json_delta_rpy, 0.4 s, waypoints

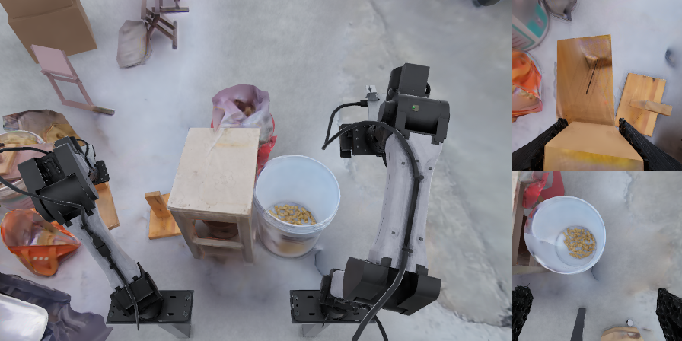R 272 -282 756, 49 -3 -87, -1 -100 2, 94. L 408 497 431, 46 27 -85, 41 -91 -6, 40. Camera -165 -41 1296, 57 0 -82, 0 -100 -1

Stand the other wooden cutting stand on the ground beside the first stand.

{"right": {"position": {"x": -0.1, "y": 0.1, "z": 0.1}}, "left": {"position": {"x": -16.2, "y": 17.4, "z": -167.4}, "rotation": {"roll": 0.4, "pitch": -0.5, "yaw": 3.2}, "grip": 0.00}}
